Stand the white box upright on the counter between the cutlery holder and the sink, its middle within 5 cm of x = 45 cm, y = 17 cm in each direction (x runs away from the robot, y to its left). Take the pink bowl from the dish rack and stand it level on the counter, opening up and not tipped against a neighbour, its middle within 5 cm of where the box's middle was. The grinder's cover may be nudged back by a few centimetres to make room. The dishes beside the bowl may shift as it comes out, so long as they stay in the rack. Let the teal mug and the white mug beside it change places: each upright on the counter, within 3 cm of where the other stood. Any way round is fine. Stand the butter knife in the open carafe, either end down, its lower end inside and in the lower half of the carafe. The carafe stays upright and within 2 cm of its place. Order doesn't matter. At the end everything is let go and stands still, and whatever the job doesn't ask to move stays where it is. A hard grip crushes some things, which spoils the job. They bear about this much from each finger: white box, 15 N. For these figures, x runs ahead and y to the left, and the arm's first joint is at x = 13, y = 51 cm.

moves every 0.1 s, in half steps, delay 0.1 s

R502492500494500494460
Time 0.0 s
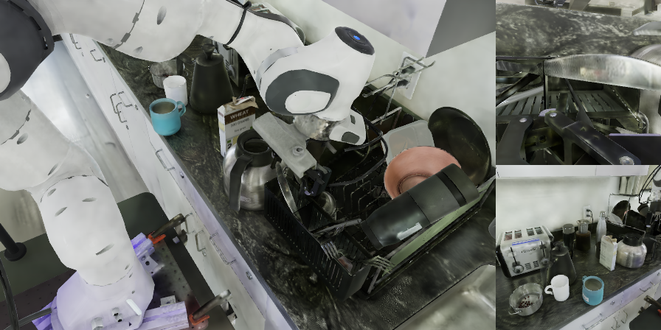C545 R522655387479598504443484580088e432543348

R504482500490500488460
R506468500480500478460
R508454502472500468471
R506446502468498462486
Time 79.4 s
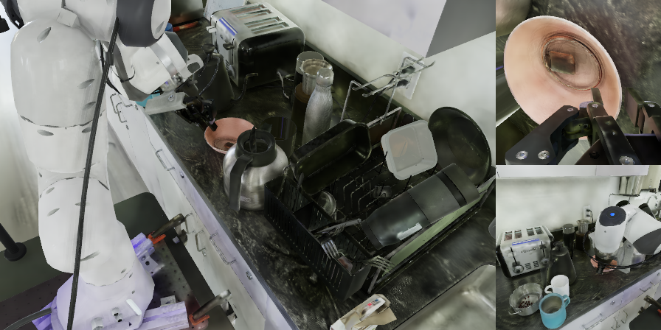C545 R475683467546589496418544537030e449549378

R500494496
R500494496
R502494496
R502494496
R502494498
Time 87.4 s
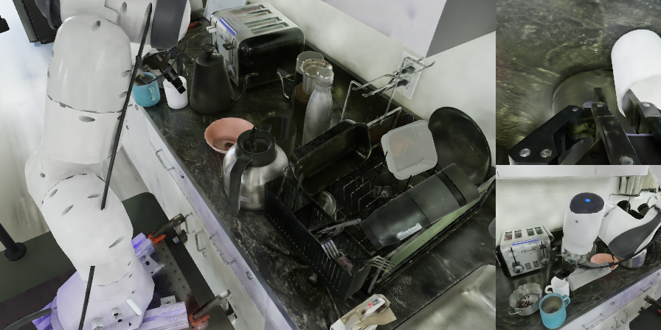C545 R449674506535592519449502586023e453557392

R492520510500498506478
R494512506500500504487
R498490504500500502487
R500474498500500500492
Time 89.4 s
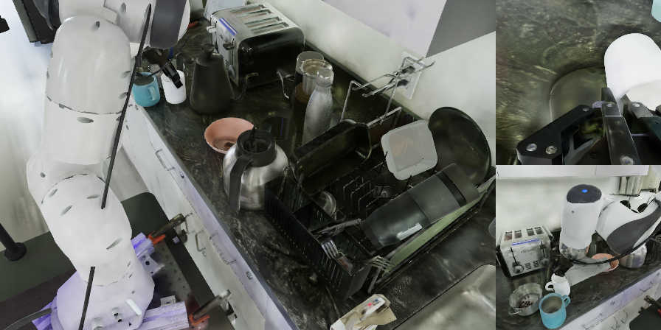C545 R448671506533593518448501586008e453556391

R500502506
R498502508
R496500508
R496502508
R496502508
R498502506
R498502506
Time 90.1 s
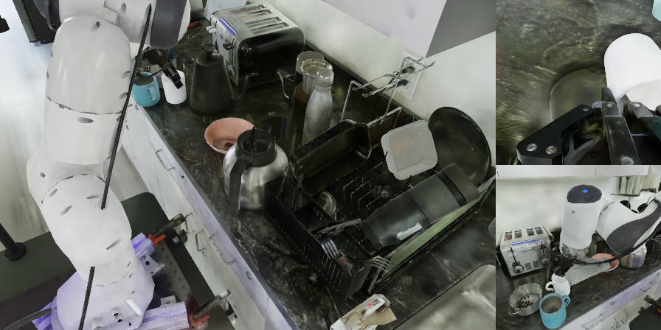C545 R448671506532593519448501586008e453556391

R500502504
R500502504
R500502504
R494500482
R488498458
R483496428
R483490402
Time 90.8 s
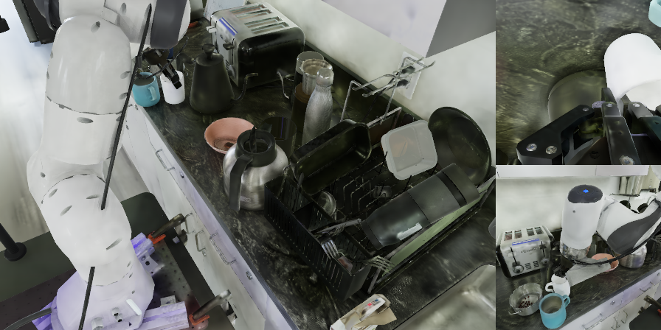C545 R447672506530593519448499586008e452556390

R487482386500500494492
R501480374500498490492
R513480372500498486492
R525482378500498484492
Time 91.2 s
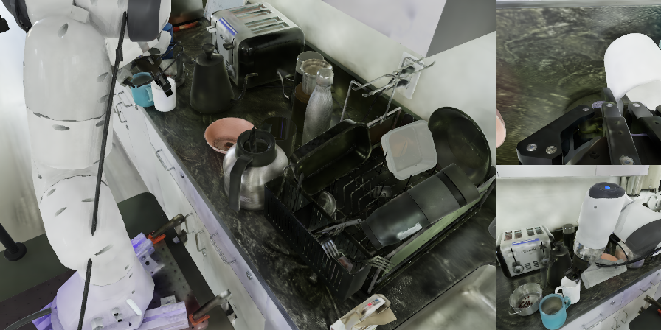C545 R441671494525595519449496586008e445550382

R533484398500500480492
R537496416500500480492
R533504436502498482492
R526512450500498488492
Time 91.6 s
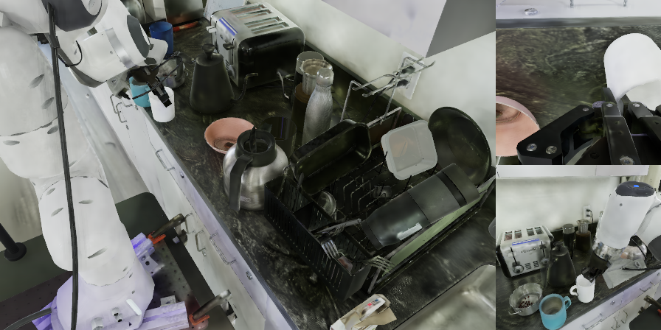C545 R443671481528594519449498586008e427545371

R520516460500498492492
R518512468500498494492
R518506476500498494492
R518504484502498494492
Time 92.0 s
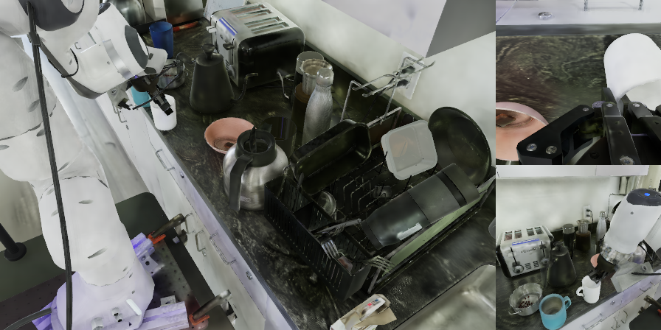C545 R444674476530594518449499586008e423545369

R516506488502498492492
R516508492502498492492
R514512492500498492492
R510510494500498494492
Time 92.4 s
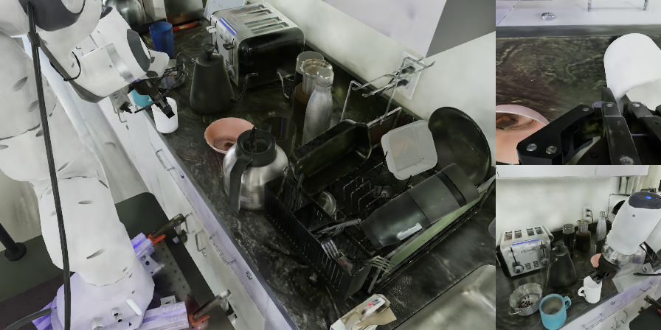C545 R445675475530593519449499586008e423545369

R504508496
R500506498
R500506498
R500506498500498498532
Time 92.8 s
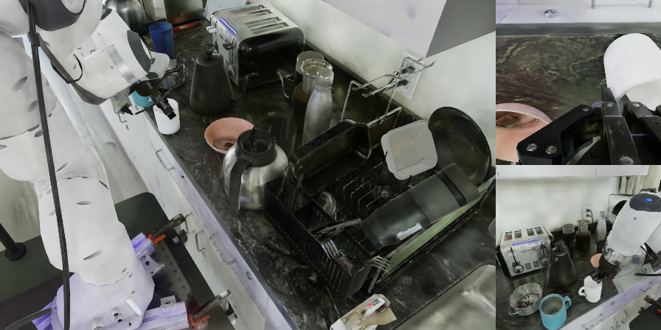C545 R446676474532593519449500586008e423545370

R500506498500498498532
R500504500500498500532
R498504500500498500522
R498504498500500502510
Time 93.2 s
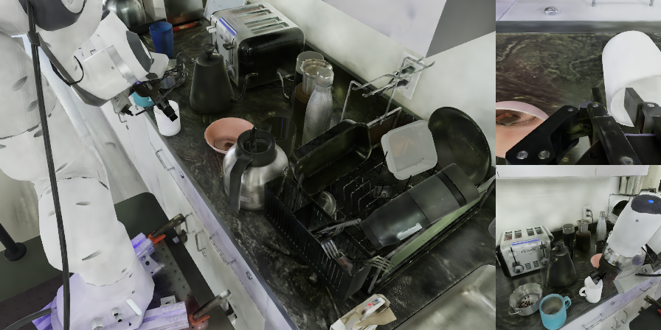C545 R446676474533592519448500586035e423545370

R498504498
R498504498
R498504498
hold
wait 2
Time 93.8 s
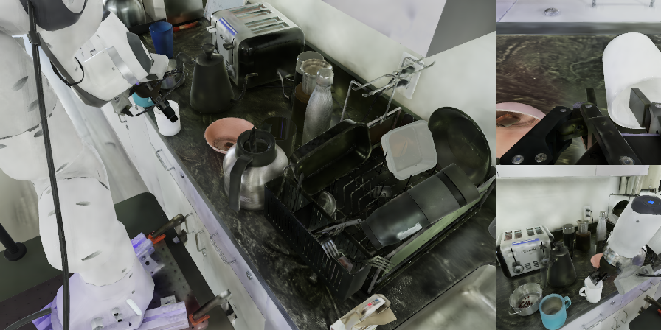C545 R446677474532593519448500586040e424545370

hold
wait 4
R498476498
R494452496
R482412504500496498500
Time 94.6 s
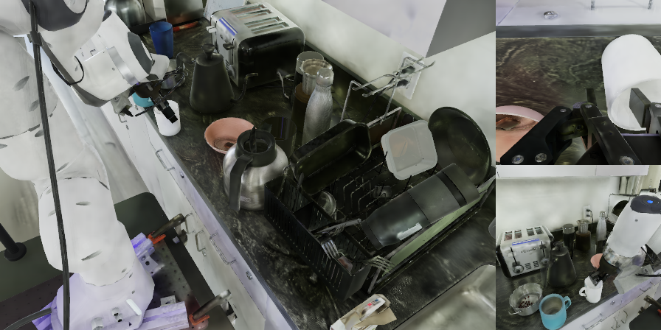C545 R445677474530594519449499586040e423545369

R474372514500492492500
R462372532498488488500
R452386546498484488500
R443412553496484492500
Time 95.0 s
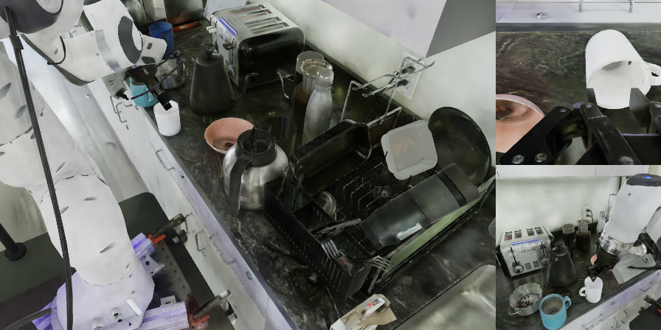C545 R441665478527594519447498585040e418545365

R443446559494482498500
R441470567490482502500
R437486577490480506500
R453498564490486508500
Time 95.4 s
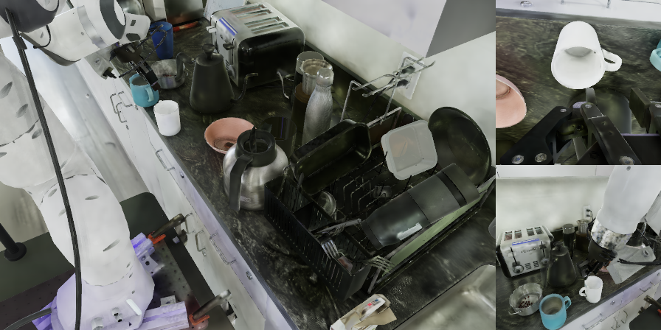C545 R433657486529593521440500580040e418545366

R455502570490486512500
R453502574490486510500
R443498581490484510500
R449498566492488508500
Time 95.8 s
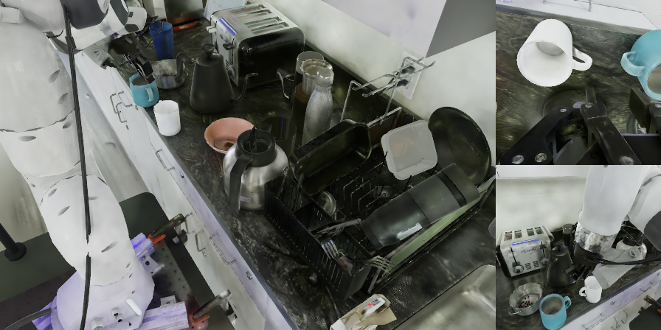C545 R428657496524595521434500575040e431546375

R443498567492488508500
R443498569492486506500
R437496577490484504500
R449496562492488502500
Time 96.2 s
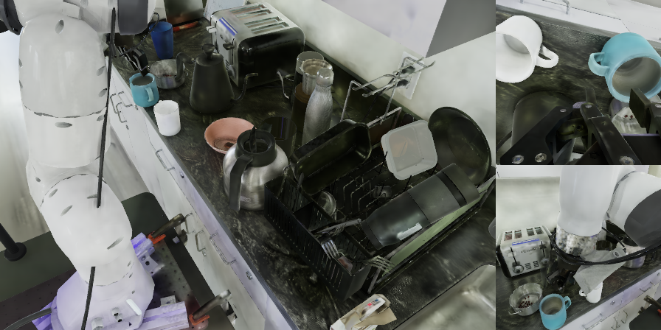C545 R421657505518596520429499571040e442551386

R451500562492490502500
R457504560492490502500
R459502558492488500500
R461502554494488500500
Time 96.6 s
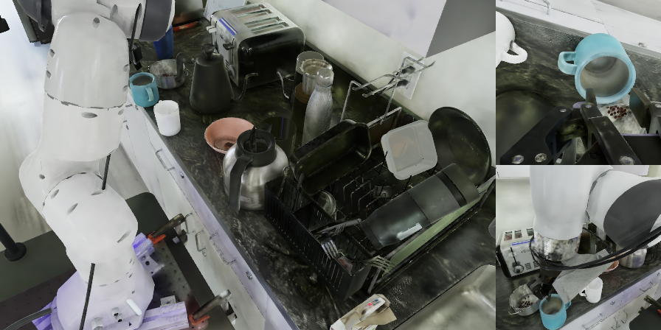C545 R414658514514597518426498567040e447557395

R466500546494488498500
R476506532494490498500
R486510520496492496500
R492512512496492494500e488512520
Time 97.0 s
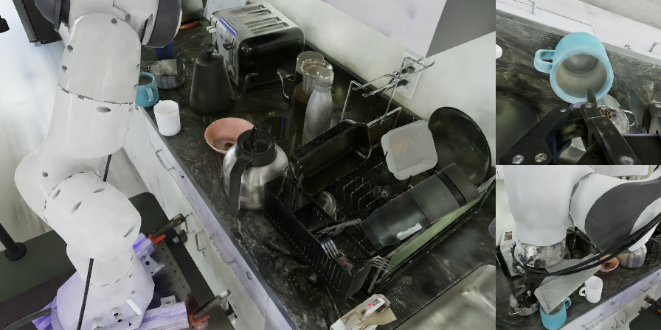C545 R410659519511598517424497565040e448562402

R494512508496492494500
R492510508498492494500
R488508508498494496500
R488506510500494496500
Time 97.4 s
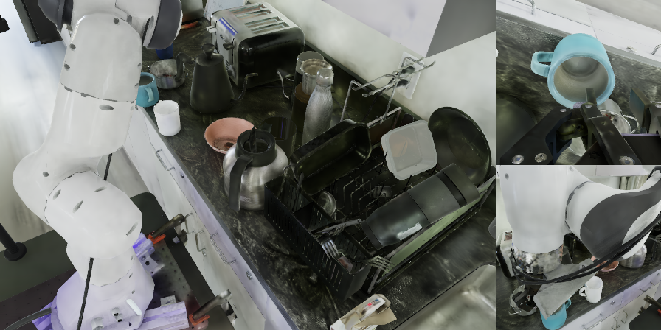C545 R410663520512598516424499565040e448564404

R490500510500494496500
R492496510502494496500
R492492510502494496500
R492492510502494496500
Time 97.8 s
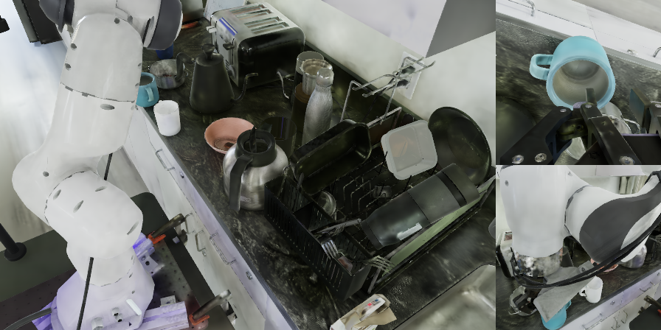C545 R410664520512598515424499565040e448564405

R492492510502494496500
R492492508500494496500
R494496504
hold
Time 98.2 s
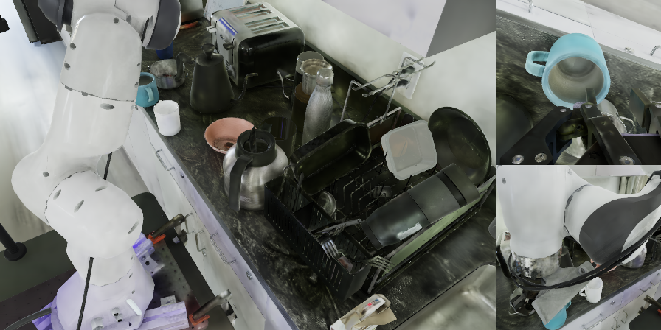C545 R409663521512598517422499563040e447564405

hold
R504500498
R504500498
hold
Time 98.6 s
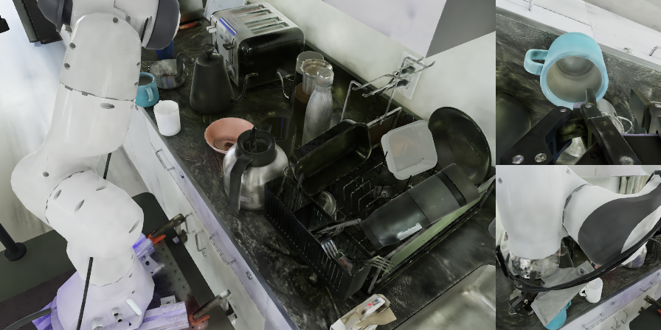C545 R409663521513598516422500562040e447565405

hold
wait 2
R500520502
R500542504
R502560506
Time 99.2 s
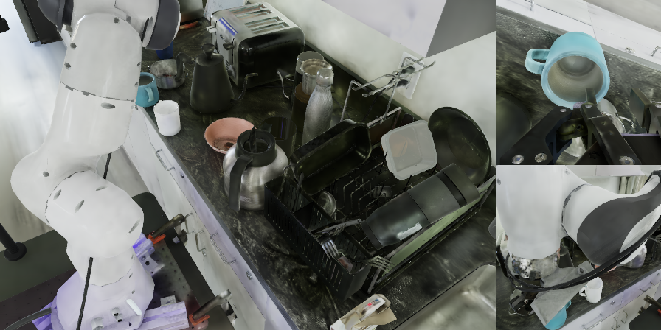C545 R409664521514598516422501562040e447565406

R502572510
R500570514504504504500
R500560516504504504500
R498540514504504504500
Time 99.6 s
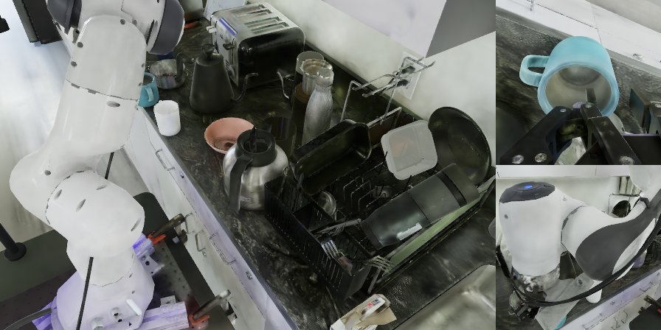C545 R410673521514598514421503561040e448569409

R498520512504504504491
R496504510506506502491
R496496508506506502483
R496494506506504502491
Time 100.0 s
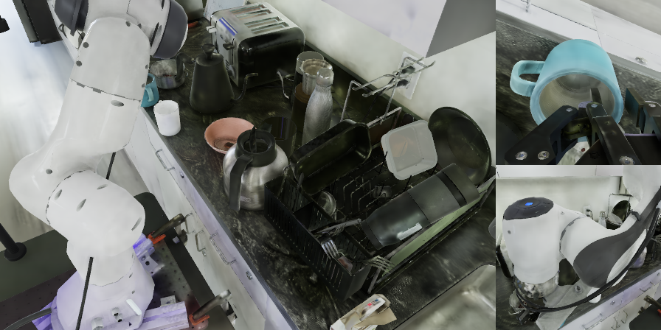C545 R410678522514598514421502561031e449571411

R496494506506504502483
R498496506506504502490
R500496502504504500478
R502496500502502500486
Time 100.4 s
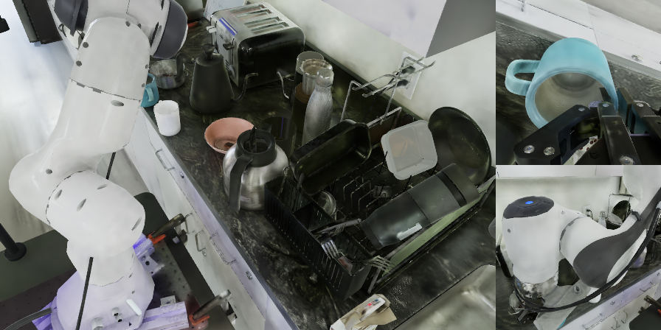C545 R410677523513598515422501562013e448571411

R502484496502502500487
R502472496502500500491
R502462496500500498491
R502452494500500498491
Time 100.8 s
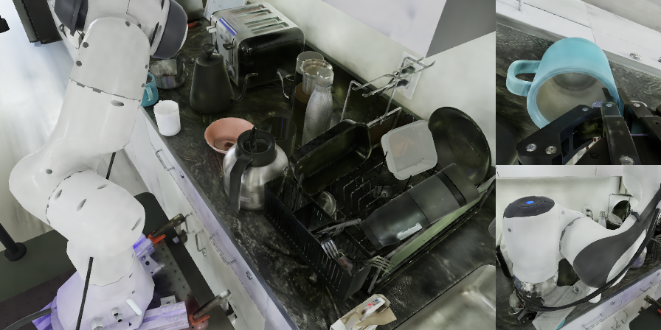C545 R410677524512598516422500563009e448571411

R504454492
R504460490
R504468486
R504474484
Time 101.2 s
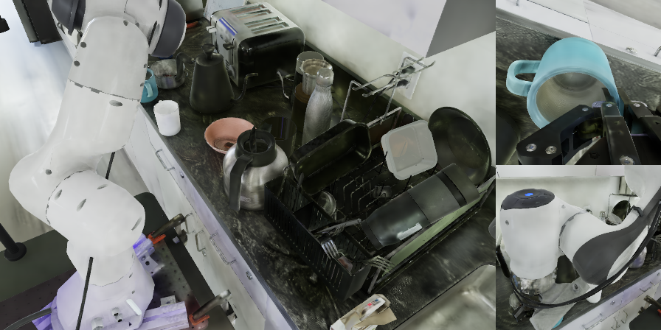C545 R409674525513598518422499563009e448570411

R504478482
R504478482
R504478484
R504482488
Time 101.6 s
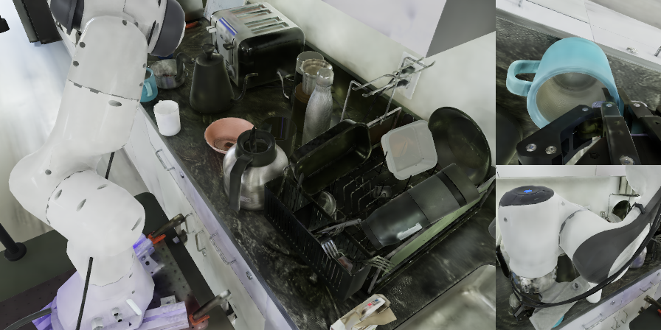C545 R409673524513598517422500563009e448570410

R504490492
R504500494
R502506496
R500508496
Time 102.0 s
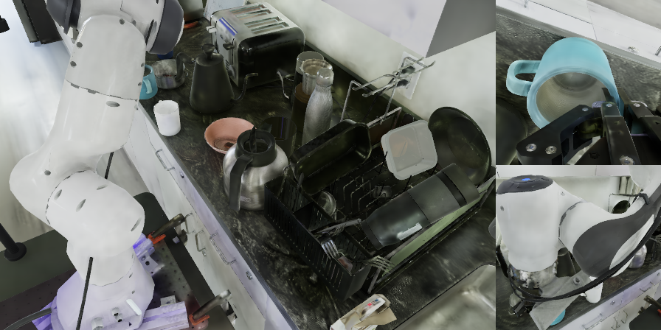C545 R410670523514598516422501563009e447568409

R498506498
R496504502
R496500504
R496500504
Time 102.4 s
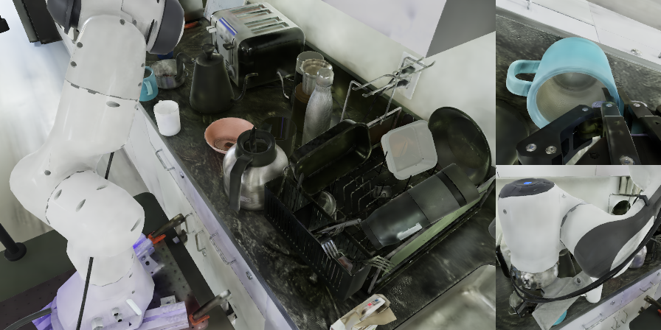C545 R410671522514598515422501563009e448568409

R498500504
R498500504
R498500504
R498500504
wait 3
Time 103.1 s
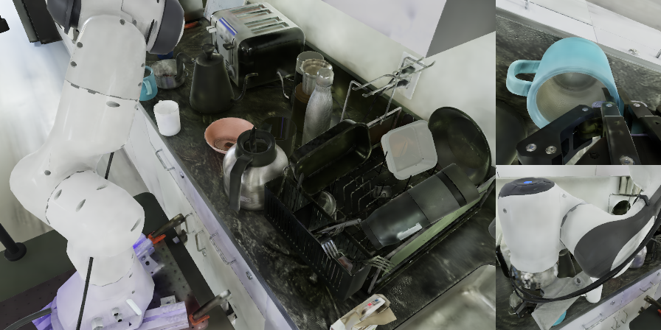C545 R410671523513598516422500563009e448568409

hold
R524500498
R548498492
R576496489
R592492481
R592488477
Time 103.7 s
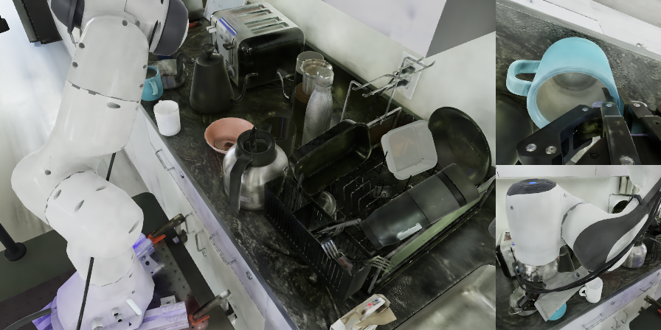C545 R416671523513598516422500563009e450568408

R568486477
R550496476
R536506480
R528512482
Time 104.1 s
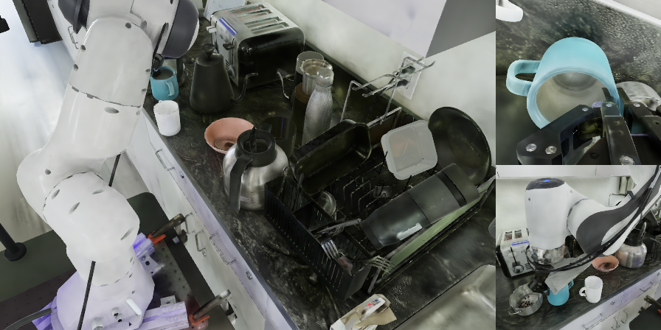C545 R428671521512598516422499563009e455566404

R526514484
R526512488
R524508492
R518508494
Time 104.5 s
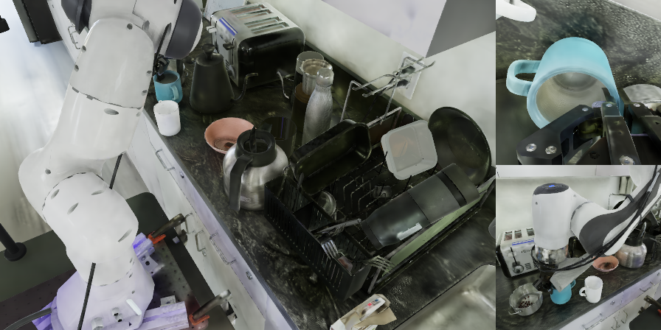C545 R431673520511598515422499563009e456566403

R512510496
R508514498
R506516500
R506514502
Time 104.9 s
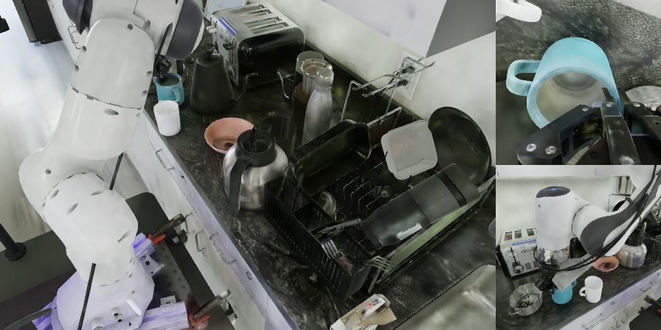C545 R432675519511598515423499563009e457566403

R506510504
R504506504
R504504506
R504504506
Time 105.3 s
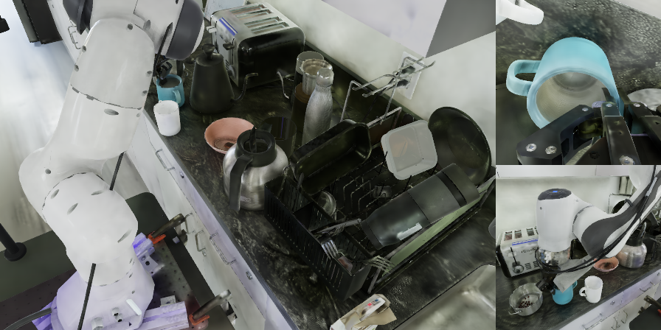C545 R433676518511598515423499563009e457566403

R504504506502498494531
R502502504502500496531
R500502504502500498531
R500500502500502500521
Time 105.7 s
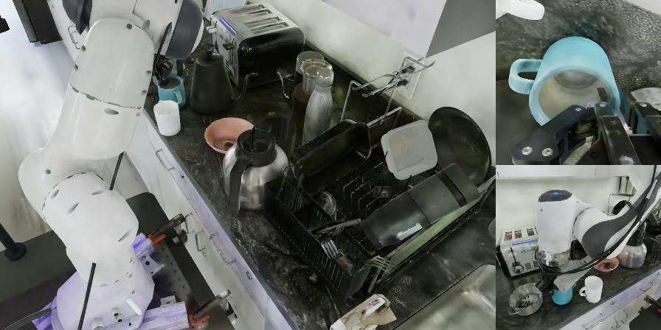C545 R433676519513598516421500562024e456566403

R502500500500502500510
hold
hold
hold
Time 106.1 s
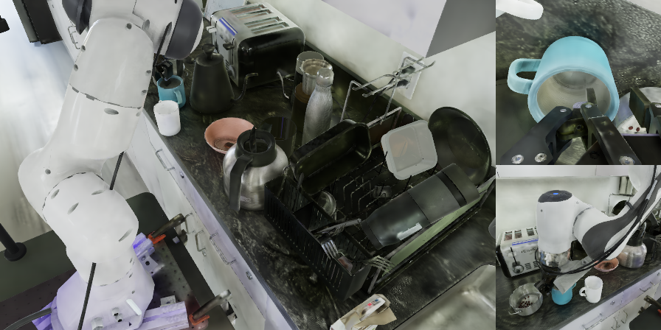C545 R433677519513598516422500562040e456566403

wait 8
R500480500
R500462500
R500428498
R498398492
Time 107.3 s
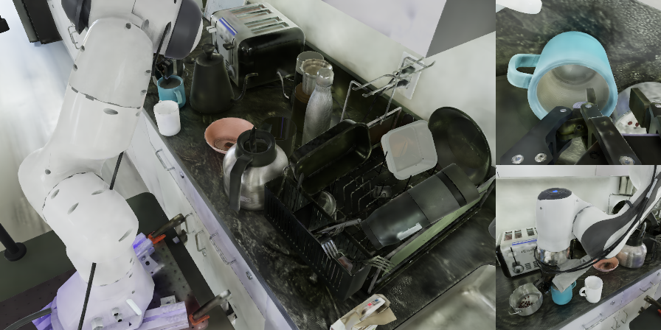C545 R434674520513598517422499563040e456565402

R498376478
R502364466
R508370452
R513382440
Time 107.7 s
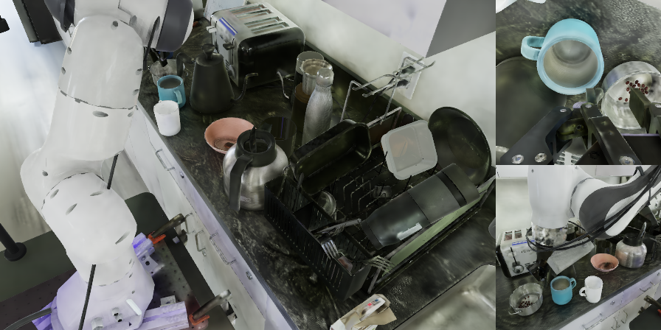C545 R433657520514597518423499564040e452560397

R513408440494498502500e453446426
R513432442494498500500e453454434
R510464454
R506486464
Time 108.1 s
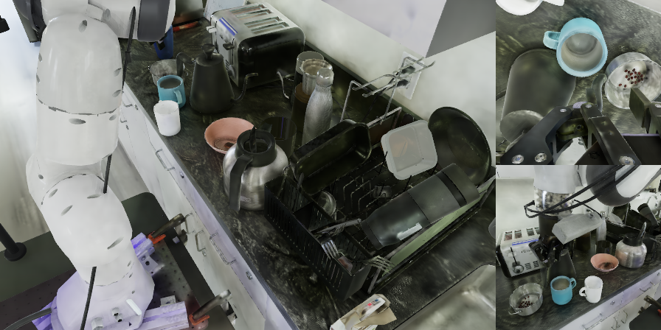C545 R434642515514597518423499564040e447553388

R504502474496496502500
R502508480496496504500
R504506482496496506500
R502504486496496506500
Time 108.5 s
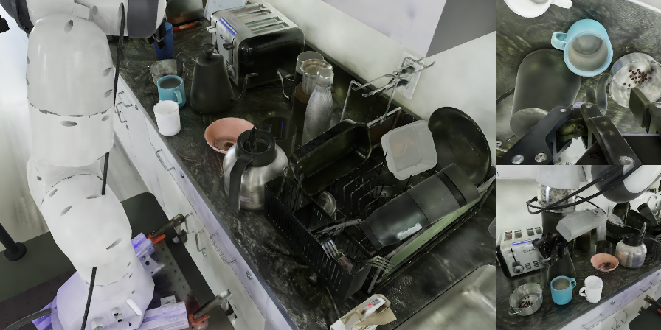C545 R435641513516597517423501564040e445552386

R502500488
R500498492
R496498496
R496498498
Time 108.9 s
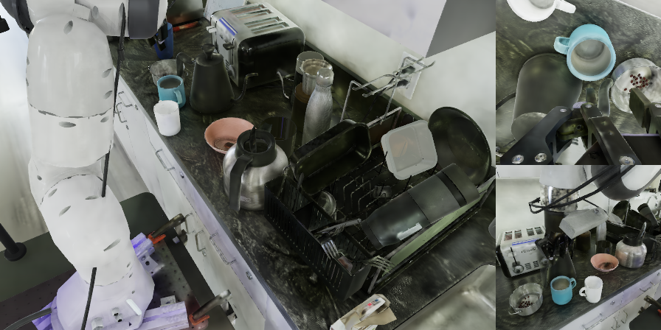C545 R435641512513598516422500563040e445551385

hold
hold
hold
hold
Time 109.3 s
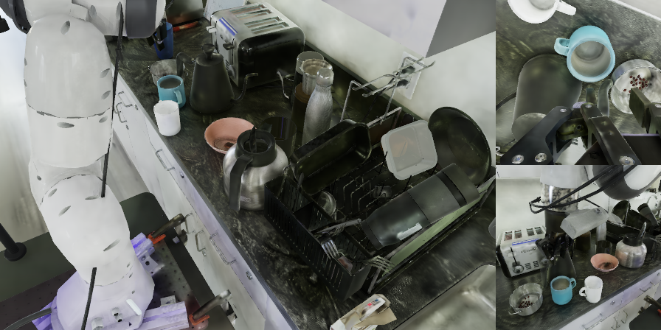C545 R435641511513598516422501563040e445551385

hold
hold
hold
hold
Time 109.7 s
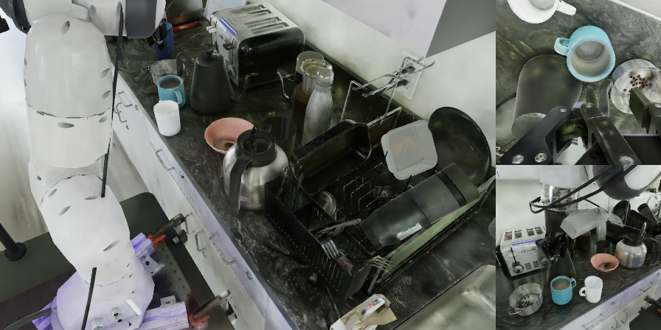C545 R435641511513598516422501563040e445551385

hold
hold
hold
hold
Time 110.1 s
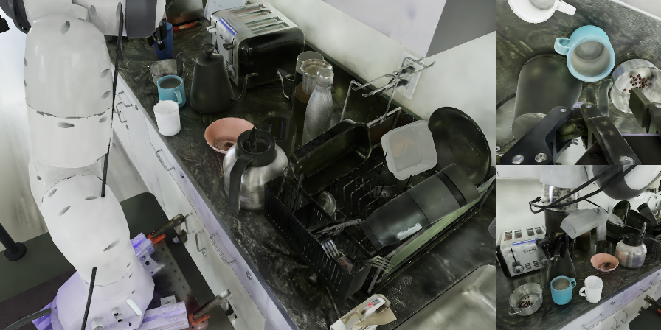C545 R435641511513598516422500563040e445551385

hold
hold
hold
